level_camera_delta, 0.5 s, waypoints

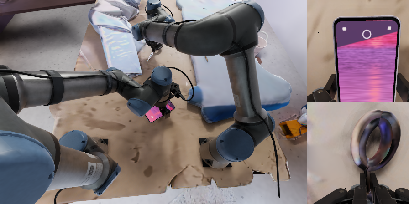R -5 728 796, 0 100 0, 92 0 -39, 9. L 26 708 313, 0 100 0, 54 0 -84, 79. Camera 762, -1 89 46, 100 1 0

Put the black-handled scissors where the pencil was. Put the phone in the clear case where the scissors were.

R500517501500500500491 L512545495500500500459
